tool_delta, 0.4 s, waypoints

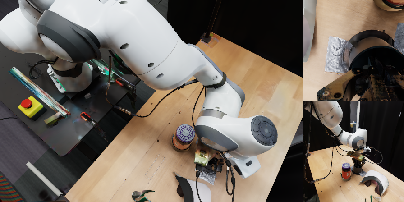R 228 756 143, -6 100 1, 29 0 96, 7. Camera 795, 0 89 45, 100 0 0

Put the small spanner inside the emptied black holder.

R500498500500500500493
